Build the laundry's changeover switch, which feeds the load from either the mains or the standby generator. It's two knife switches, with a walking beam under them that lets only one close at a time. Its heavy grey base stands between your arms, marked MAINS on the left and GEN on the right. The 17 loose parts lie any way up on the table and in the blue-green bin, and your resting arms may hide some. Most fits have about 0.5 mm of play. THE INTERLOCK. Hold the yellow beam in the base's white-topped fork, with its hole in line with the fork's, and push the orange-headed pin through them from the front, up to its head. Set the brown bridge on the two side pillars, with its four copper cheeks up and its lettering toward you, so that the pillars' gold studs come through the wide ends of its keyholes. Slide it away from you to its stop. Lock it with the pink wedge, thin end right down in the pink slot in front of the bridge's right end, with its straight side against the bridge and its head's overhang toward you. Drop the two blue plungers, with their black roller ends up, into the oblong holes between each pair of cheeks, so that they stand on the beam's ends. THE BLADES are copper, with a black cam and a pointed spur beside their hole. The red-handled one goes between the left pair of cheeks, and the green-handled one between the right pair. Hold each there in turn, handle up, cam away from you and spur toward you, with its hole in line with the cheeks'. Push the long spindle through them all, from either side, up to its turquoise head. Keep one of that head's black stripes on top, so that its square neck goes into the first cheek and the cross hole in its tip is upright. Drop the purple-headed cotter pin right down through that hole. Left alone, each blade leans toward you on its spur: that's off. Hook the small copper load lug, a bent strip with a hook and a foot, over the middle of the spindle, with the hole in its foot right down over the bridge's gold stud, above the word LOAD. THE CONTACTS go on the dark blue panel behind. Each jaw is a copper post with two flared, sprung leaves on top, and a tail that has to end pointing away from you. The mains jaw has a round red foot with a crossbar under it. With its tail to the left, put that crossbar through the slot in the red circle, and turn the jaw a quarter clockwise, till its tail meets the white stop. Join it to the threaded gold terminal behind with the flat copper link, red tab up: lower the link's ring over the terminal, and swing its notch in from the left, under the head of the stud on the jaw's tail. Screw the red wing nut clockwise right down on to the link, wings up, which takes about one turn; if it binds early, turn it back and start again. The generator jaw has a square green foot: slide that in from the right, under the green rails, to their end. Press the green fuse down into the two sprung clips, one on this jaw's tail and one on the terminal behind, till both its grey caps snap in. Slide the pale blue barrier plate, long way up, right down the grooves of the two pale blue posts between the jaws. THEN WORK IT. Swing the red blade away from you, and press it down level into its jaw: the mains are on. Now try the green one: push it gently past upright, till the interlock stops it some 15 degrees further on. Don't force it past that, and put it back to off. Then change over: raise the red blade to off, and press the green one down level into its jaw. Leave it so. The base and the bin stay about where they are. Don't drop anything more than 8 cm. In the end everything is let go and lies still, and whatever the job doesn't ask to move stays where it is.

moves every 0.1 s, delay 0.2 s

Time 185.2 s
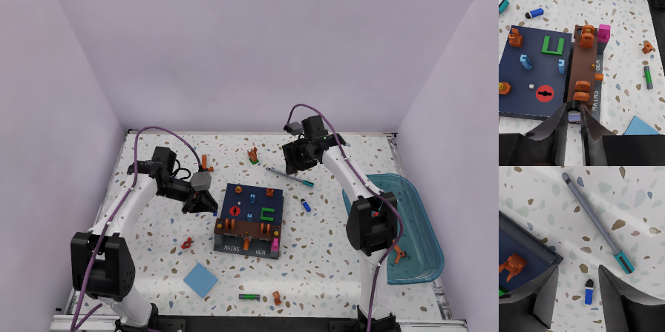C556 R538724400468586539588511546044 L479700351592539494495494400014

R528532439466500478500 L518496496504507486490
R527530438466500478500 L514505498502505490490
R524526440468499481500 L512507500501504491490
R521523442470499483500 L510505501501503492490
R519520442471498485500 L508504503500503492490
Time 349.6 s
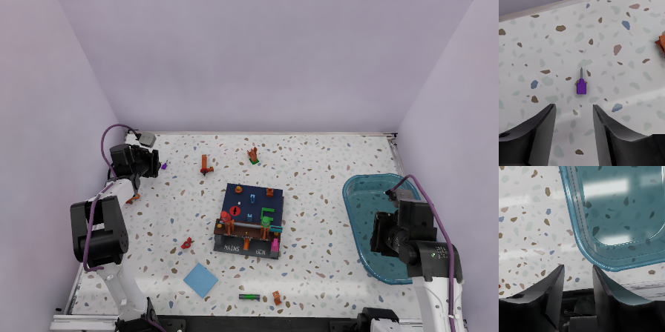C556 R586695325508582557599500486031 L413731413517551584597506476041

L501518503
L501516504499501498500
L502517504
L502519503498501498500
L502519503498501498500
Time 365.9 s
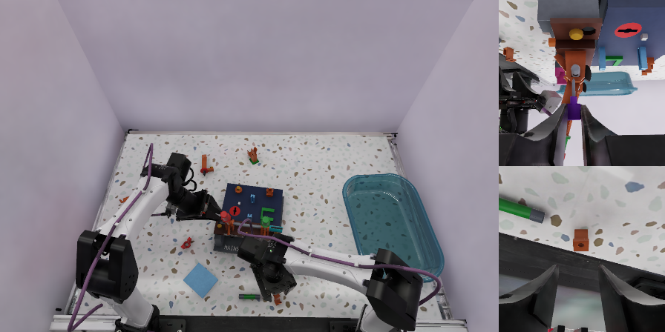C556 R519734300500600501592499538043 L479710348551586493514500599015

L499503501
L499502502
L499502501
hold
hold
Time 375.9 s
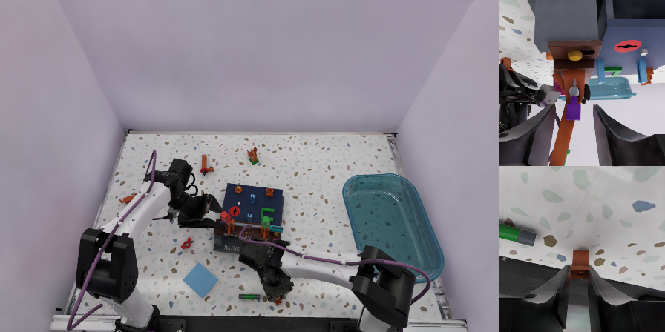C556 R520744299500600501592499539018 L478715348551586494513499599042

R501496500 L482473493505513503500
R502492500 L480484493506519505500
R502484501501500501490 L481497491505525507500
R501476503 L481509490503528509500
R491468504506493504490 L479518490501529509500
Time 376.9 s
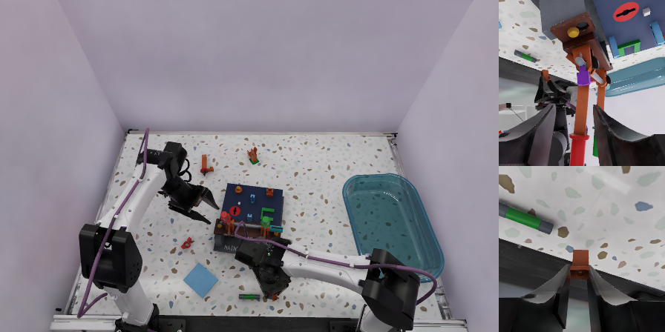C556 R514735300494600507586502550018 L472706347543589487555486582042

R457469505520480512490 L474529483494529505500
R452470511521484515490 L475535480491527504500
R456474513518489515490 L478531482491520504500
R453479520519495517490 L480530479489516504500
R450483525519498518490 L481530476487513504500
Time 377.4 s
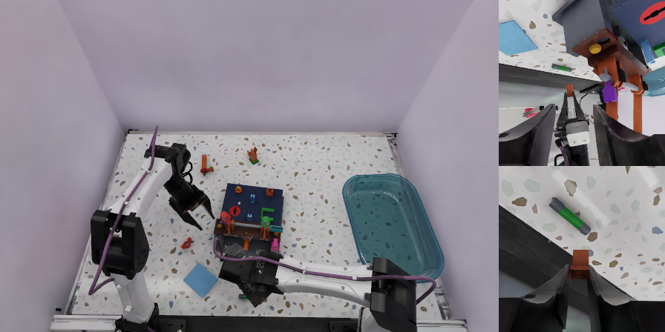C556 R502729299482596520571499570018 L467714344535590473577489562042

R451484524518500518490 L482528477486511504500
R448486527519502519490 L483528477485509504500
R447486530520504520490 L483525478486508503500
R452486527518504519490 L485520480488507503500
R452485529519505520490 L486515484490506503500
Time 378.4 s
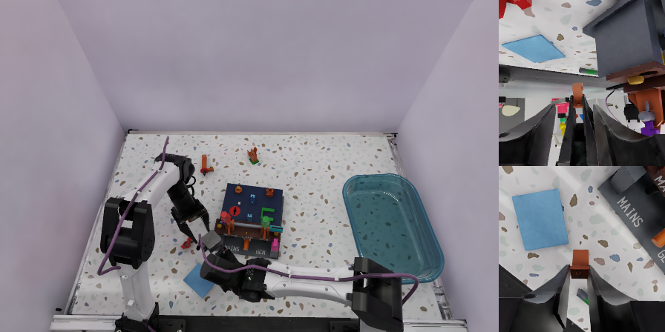C556 R478728315458574552576498565018 L464724338529586459585497553042

R470481521515508518490 L490506490493502502500
R472480519514508517490 L493503492495502502500
R474481517513508517490 L496500495497501501500
R477482514512507515490 L499498497
R482486510510506512490 L500498499
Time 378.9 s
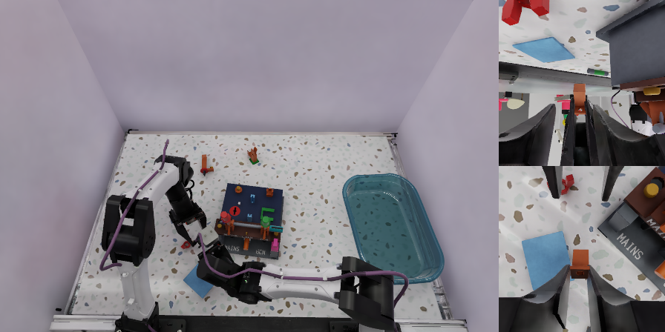C556 R470726323452559565581501559018 L461726335526584453586502551042

R485489508508505510490 L501499500
R487493506507504508490
R488495505507504507490
R489496504506504507490
R489496504506504507490
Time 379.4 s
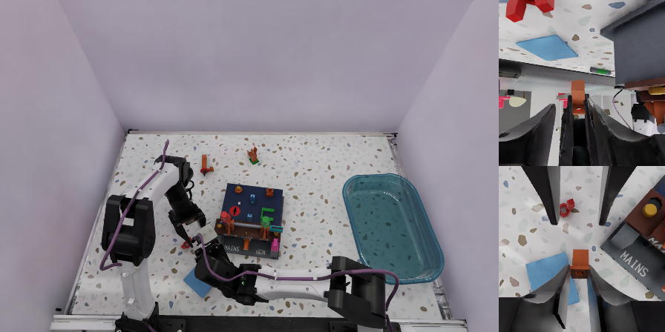C556 R467727326452552570583503555018 L461726335526584452586502551042

R490493502505503507490
R491490501505502506490
R493489500504502506490
R493488499504502505490
R493489499503502505490
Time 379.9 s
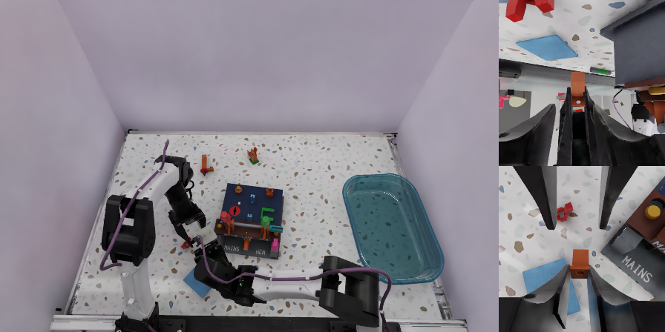C556 R466728327452549572584503554018 L461726335526584452586502551042

R493489498503501505490
R494490498503501504490
R495492500502501503490
R498495501
R499497502
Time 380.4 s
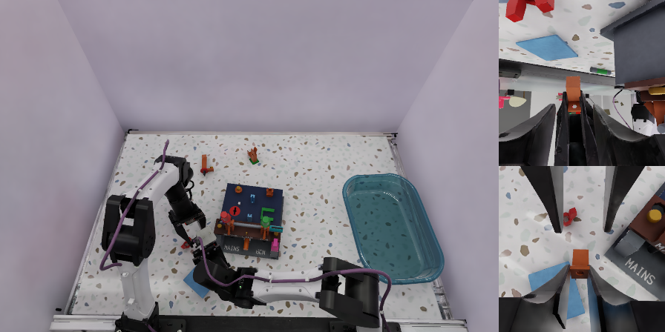C556 R465726327451546574585504553018 L461726335526584452586502551042

R499498501
R499498501
hold
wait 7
L500506496
L501512492499499501500
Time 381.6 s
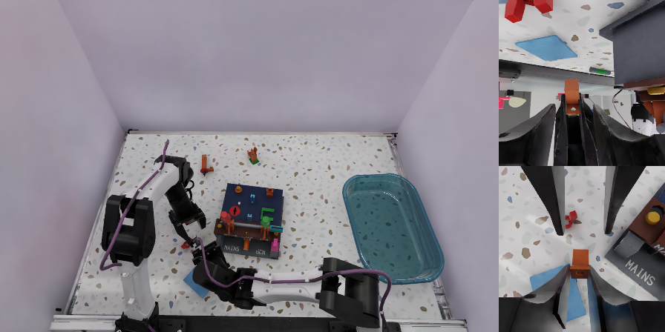C556 R465726327451545575585504553018 L461726335526584453586502551042

L502517489
L504517490
L505514493
L506511495
L505508497
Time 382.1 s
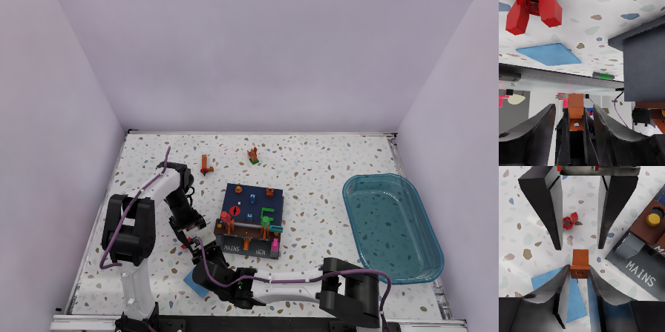C556 R464725327451545575585504553018 L461731331526583450586504551042

L504504499503499500500
L504503498
L504503497
L503502496
L503501497
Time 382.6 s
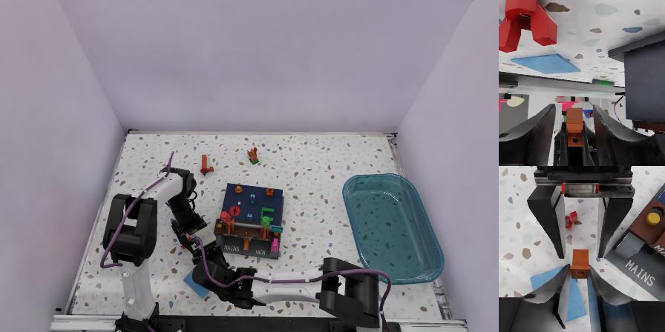C556 R464726327451545575585504553018 L462735330526583451585504552042

L503500498
L502499498
L502498498
L501497498
L501496499
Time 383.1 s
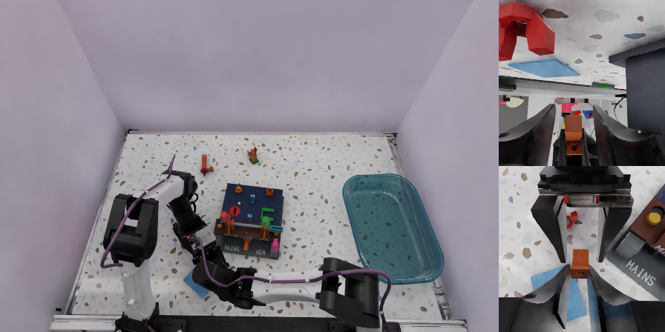C556 R464726327451545575585504553018 L463737329526583451585504552042

L501496499
L501496499
L501498499
hold
hold
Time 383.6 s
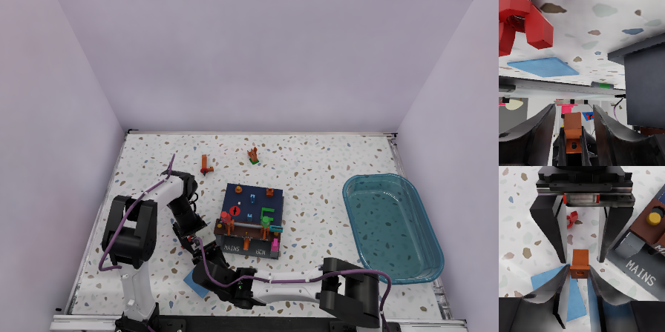C556 R464726327451545575585504553018 L463736329526584453585503552042

hold
hold
L500500499500500500460
L500500499500500500460
L500500500500500500470
L500500500500500500483
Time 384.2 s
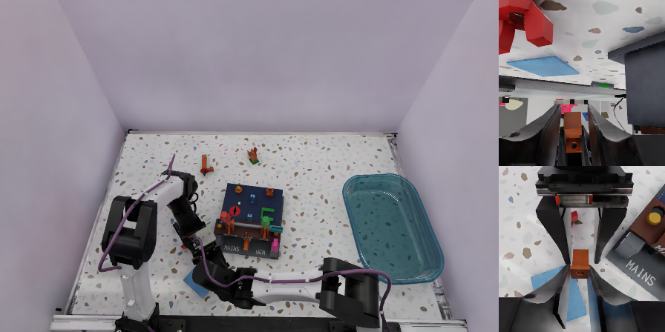C556 R464726327451546575585504553018 L463736329526584453585503552017

L500500500500500500483
L500500500500500500483
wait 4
R500500500500500501517
R500500500500500501517
R500500500500500501516
hold
hold
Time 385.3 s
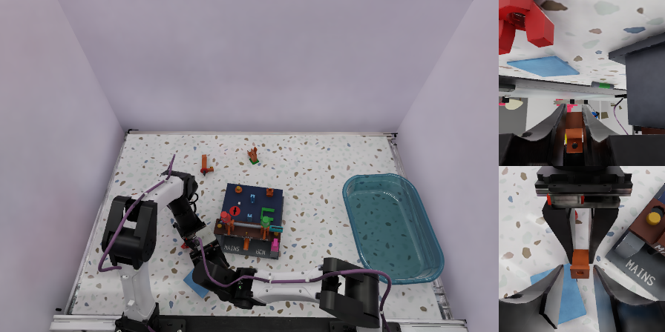C556 R464726327451546575585504553034 L463736329526584453585503552017

hold
hold
R504498494
R507497491
R510495488
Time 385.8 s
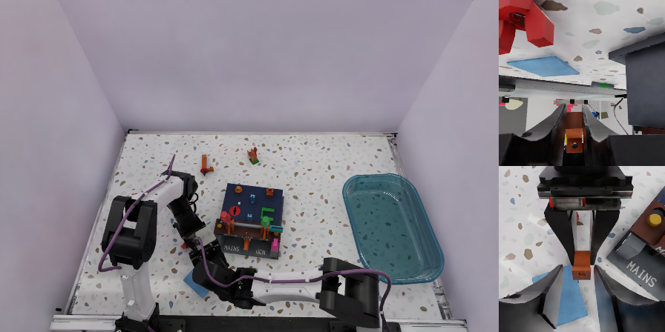C556 R464725327451545575585505553034 L463736329526584453585503552017

R510495489
R510493488
R510494489
R513497489
R514498488500502497500
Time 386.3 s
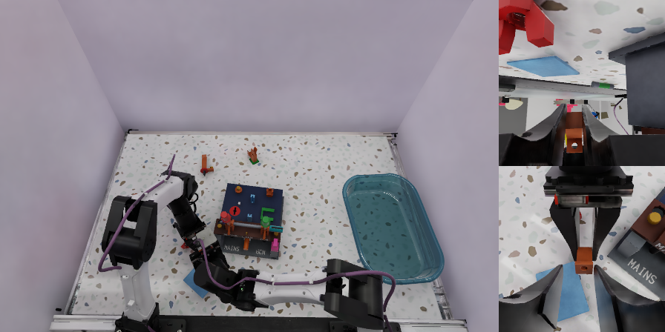C556 R464723325449544574584506554034 L463736329526584453585503552017

R515498488500502497500
R514499490500502497500
R513500493500502497500
R512501495500502497500
R512502496500502497500
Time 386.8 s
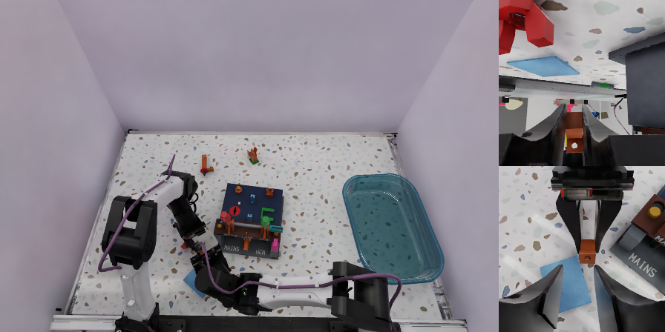C556 R465722322448544573583507555034 L463736329526584453585503552017

R511502496500502497500
R511502496500502497500
R509501497500502498500
R506501498
R503501500
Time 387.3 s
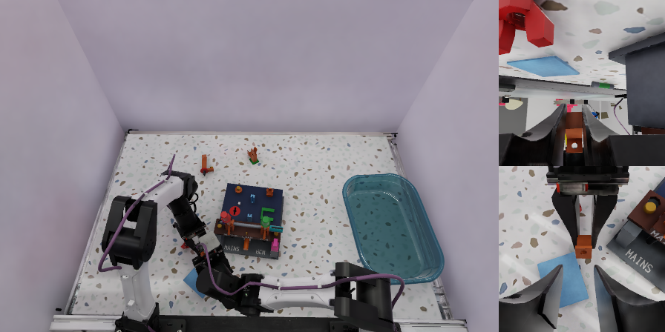C556 R468722321450545574584505554034 L463736329526584453585503552017

hold
hold
hold
hold
R501498500500499499500
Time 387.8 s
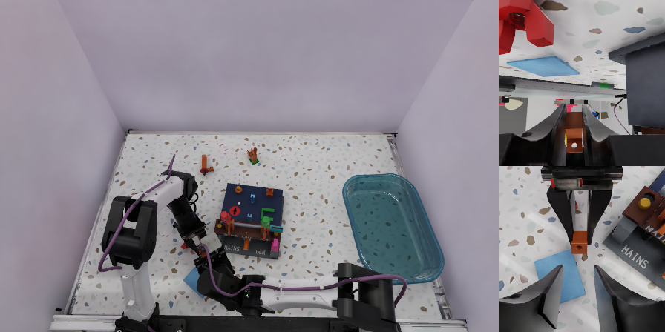C556 R469722321451545575585504553034 L463736329526584453585503552017

R503496500
R509492500500497498500
R513487500500496497500
R523485502500494494500
R530485504500493491500
R539489506500492488500
R544492508500492487500
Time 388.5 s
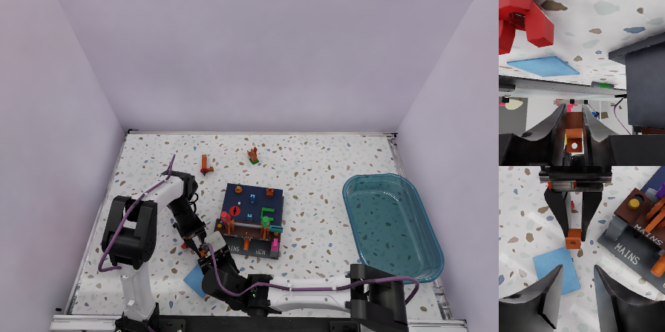C556 R474716320450546573583503555034 L463736329526584453585503552017

R542495508499492487500
R542495506499492487500
R542495504499493488500
R545496503500493488500
R535499502500493490500
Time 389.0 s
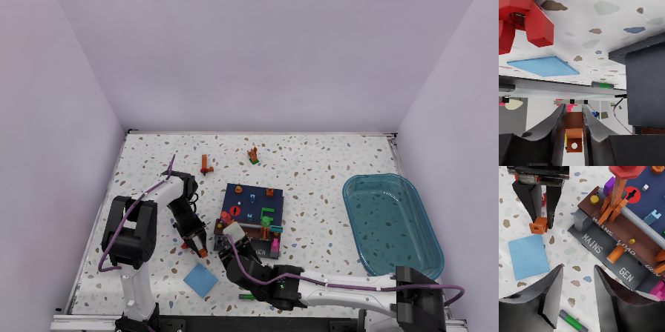C556 R490710323451550572581495558034 L463736329526584453585503552017

R535499502500493490500 L500501504503501500490
R536500501499493490500 L499501508506501499490
R543500501499494490500 L499502512509502499490
R535500500499494492500 L499501512509502499490
R533498502500495493500 L497503516512503499490
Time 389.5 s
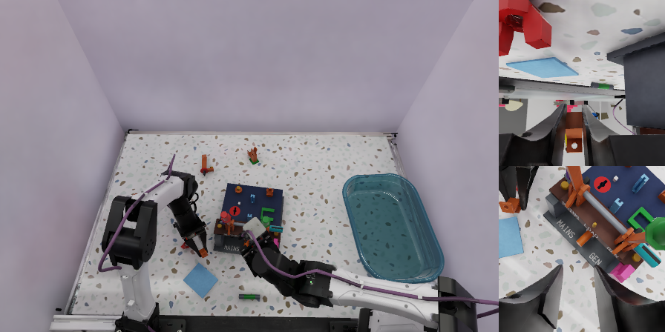C556 R505705324453553571579489561034 L464736330527585455585501552017

R533498505499496494500 L496505521514504499490
R539497508499498494500 L495506526517505499490
R531497506499498495500 L494506522515505500490
R525495512499500496500 L493506526517505500490
R521497519497502496500 L492506529518506501490
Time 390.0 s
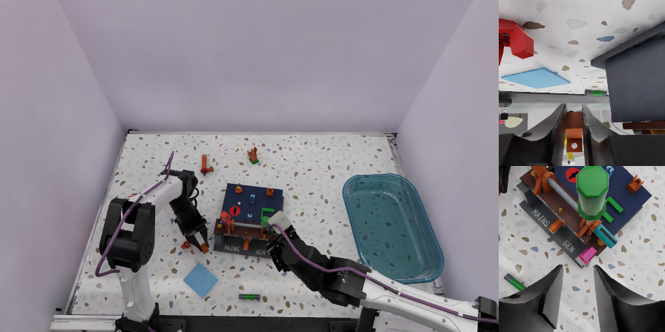C556 R520699327455551573580487558034 L464737335528590465586493550017

R524495528496506496500 L491507533520506501490
R518491525497505498500 L491506529517505501490
R513485526498504499500 L491505532519505501490
R512486529497505499500 L490503534520505501490
R517487535496507499500 L489502538522505501490
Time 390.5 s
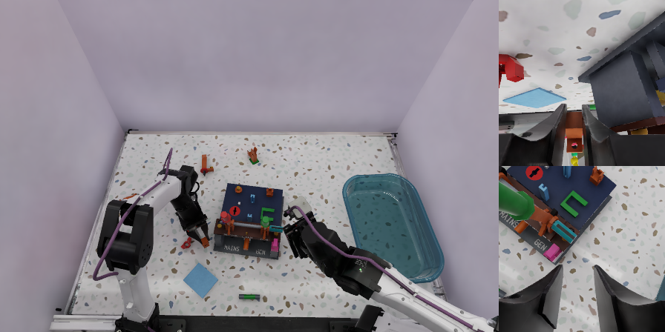C556 R531697335465554576586487549034 L464739342528594478588484545017

R514489530496506499500 L489502533519504501490
R515490528496505500500 L489501535519504502490
R517490528496505500500 L489501536519504503490
R523488533496507500500 L488500539521504503490
R518490528497506500500 L489498535519504503490
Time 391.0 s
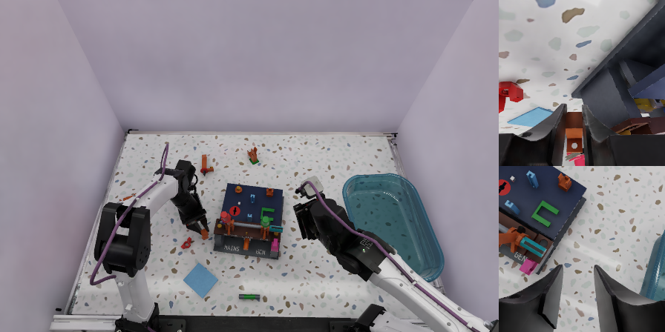C556 R540694345476558578592488537034 L463739351528596494589477538017

R520495524494505501500 L488495541522504503490
R524500522491506502500 L487493544524504503490
R526501522489506502500 L487492546524504503490
R516513507485503502500 L487488552527504505490
R500525489482497503500 L487484555530505506490
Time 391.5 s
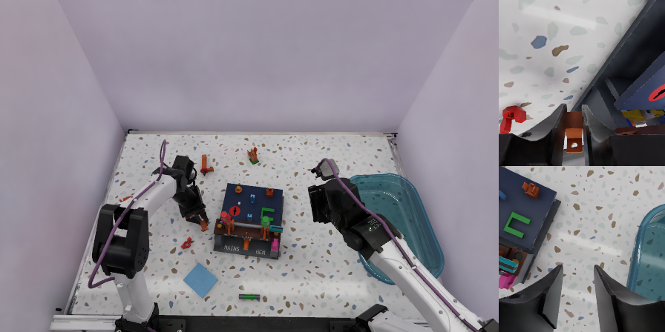C556 R553693355489563577597491522034 L461738361527596510591471530017

R491524484484494503500 L489485548526504506490
R487526480484494503500 L494479548528505507490
R484529478484493503500 L499476547529506509490
R483530478484493502500 L508470546531509512490
R483531478484493502500 L517465543533511513490
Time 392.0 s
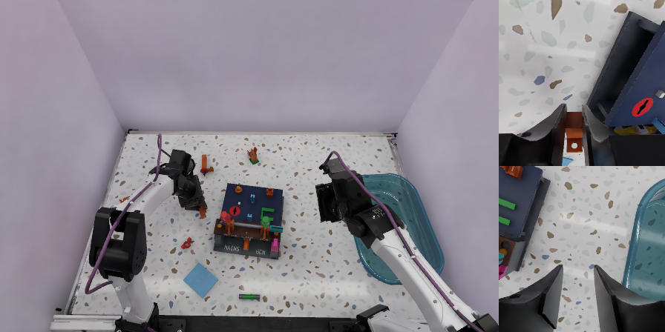C556 R554698351488574567597495524034 L460735372524592531593469519017

R487524485488495501500 L524460538533511513490
R491518491491497501500 L526456535534510512490
R493512495494498502500 L516464531528506509490
R494510498495498502500 L516463528527505509490
R494510498495498502500 L517462527527504508490
